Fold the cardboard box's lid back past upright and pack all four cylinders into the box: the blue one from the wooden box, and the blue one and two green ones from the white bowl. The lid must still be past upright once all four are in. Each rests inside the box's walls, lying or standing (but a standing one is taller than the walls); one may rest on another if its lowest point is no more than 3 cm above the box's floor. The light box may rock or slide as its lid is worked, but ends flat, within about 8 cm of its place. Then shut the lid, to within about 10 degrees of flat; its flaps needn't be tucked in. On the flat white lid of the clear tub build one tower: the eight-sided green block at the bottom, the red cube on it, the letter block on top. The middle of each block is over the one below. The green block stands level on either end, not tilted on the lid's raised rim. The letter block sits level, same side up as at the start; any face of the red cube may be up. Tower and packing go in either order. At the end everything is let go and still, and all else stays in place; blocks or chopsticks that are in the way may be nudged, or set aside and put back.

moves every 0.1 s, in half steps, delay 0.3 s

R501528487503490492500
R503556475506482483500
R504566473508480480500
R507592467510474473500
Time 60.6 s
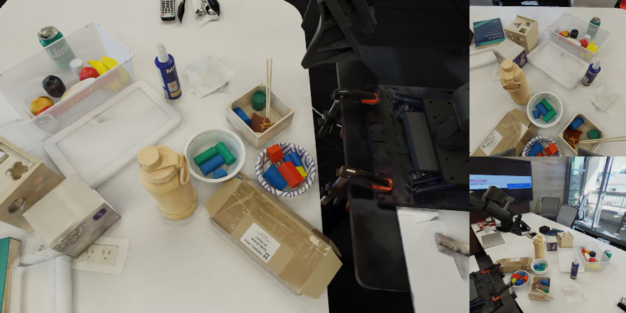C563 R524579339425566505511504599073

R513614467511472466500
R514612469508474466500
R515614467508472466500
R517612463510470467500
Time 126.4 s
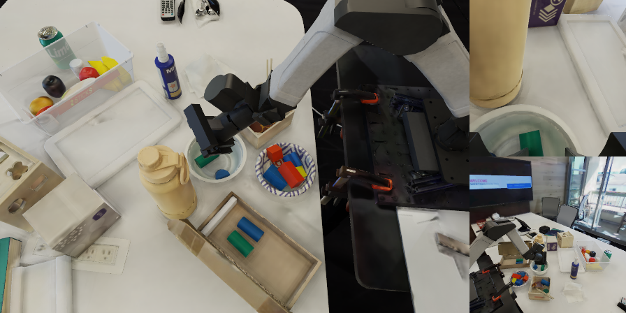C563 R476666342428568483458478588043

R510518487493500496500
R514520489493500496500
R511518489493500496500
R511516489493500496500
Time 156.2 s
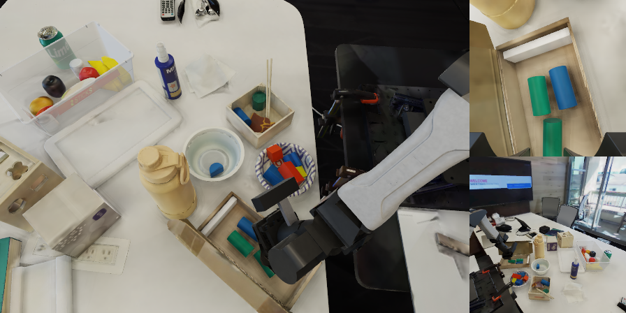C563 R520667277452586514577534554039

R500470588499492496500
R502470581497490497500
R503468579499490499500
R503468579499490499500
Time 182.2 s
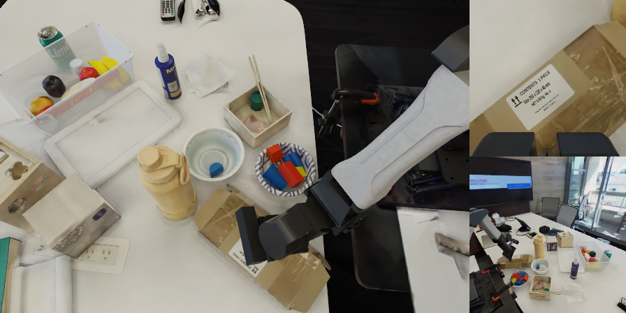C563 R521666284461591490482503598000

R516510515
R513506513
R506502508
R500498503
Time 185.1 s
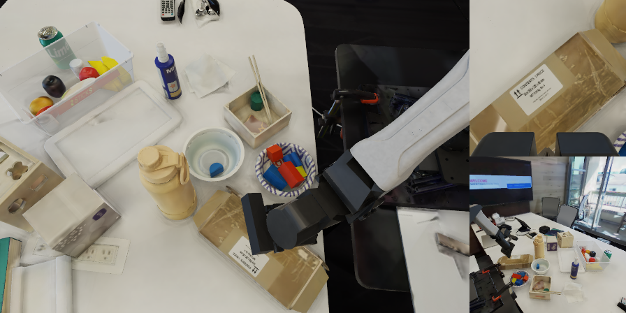C563 R524656286461592492484502599000

R493502564503534503500
R497506571503538503500
R497504557503532503500
R496502564503536506500
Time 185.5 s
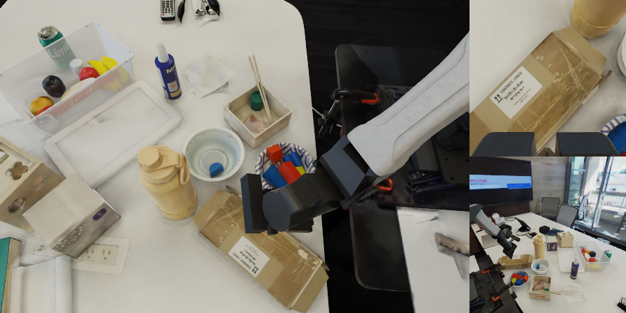C563 R523655293459591497496501600000

R495502568503540506500
R496502586503548506500
R493504595504552507500
R496504564503536506500
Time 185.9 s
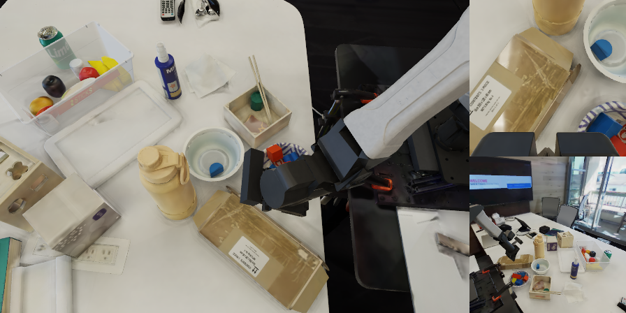C563 R523656303458591506514500599000

R496502561503536506500
R497502568503540506500
R499502555501532504500
R499504564504536504500
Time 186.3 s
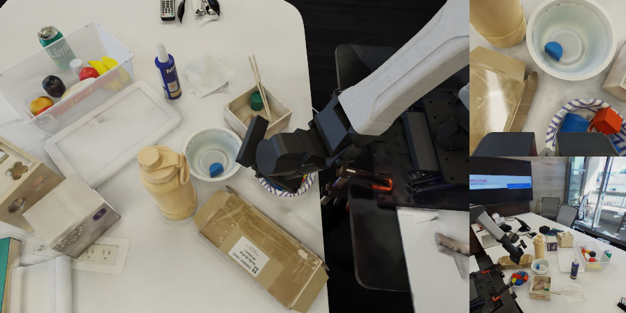C563 R522656316458589517535499594000

R496504569503540506500
R499504555501532504500
R499506564503536503500
R497508568503538503500
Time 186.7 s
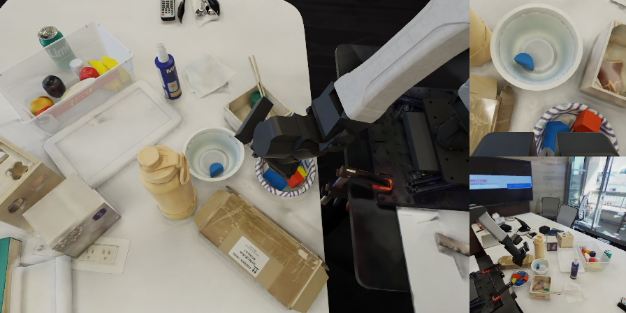C563 R522656325460588525551499586000

R496510583504546504500
R495510593504550504500
R493512561504536501500
R490514561503536503500
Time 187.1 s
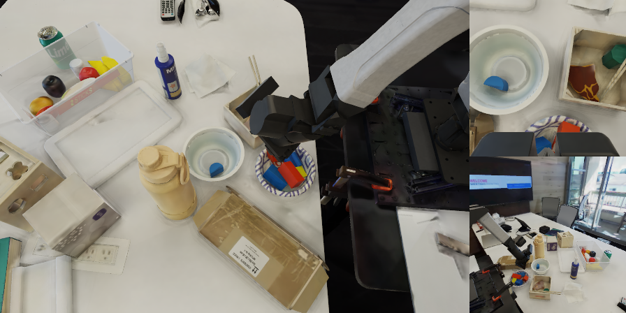C563 R522656337463586534569501572000

R490518567501540501500
R492518554501532499500
R492518562503536500500
R490516569503540503500
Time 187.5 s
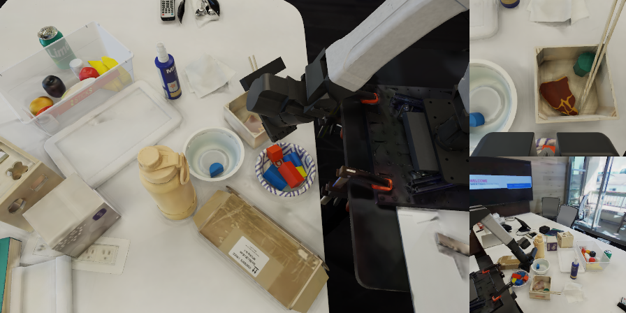C563 R522655348469585543583502555000

R490516552501530501500
R493516558501532501500
R493518552503530500500
R492520554503532500500
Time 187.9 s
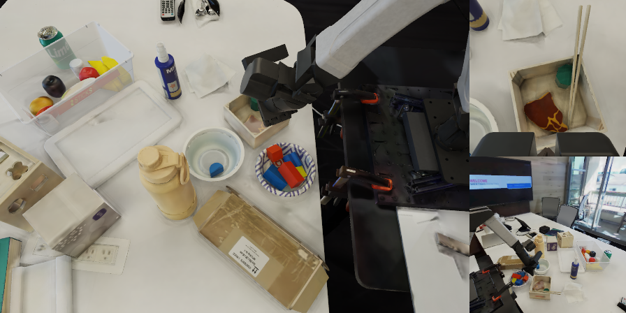C563 R522656358476583550592504538000

R494518540501524499500
R494518531500520500500
R494518528500516500500
R496520530500516497500
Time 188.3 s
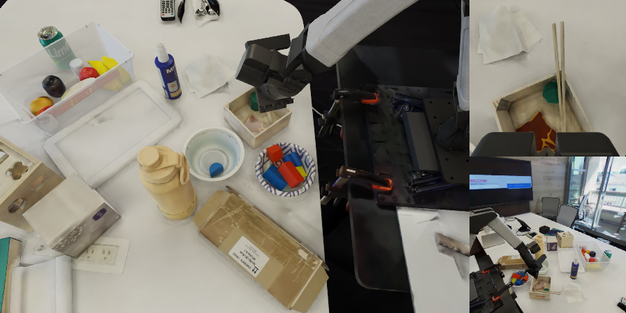C563 R522656365483582554597505523000

R497520528500516497500
R496520524500514497500
R496520521500512497500
R496520521500512497500
